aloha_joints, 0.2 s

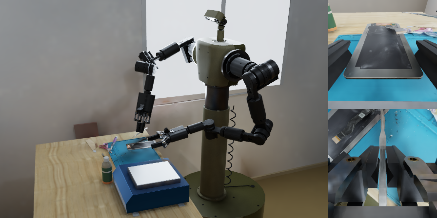R joints -22 102 29 -62 45 85 24, 485 37 118, 30 24 -92, 62 -79 -1, 8. L joints -66 -96 147 -96 97 50 -81, 458 129 75, 97 -10 -23, -10 -99 1, 73. Camera 943 1679 859, -32 -88 -34, -94 34 0
[-1.156, -1.682, 2.572, -1.679, 1.697, 0.871, -1.418, 0.94, -0.380, 1.772, 0.501, -1.077, 0.790, 1.490, 0.411, 0.10]

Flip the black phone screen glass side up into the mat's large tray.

[-1.157, -1.681, 2.574, -1.692, 1.687, 0.868, -1.396, 0.86, -0.381, 1.775, 0.501, -1.072, 0.790, 1.485, 0.408, 0.03]
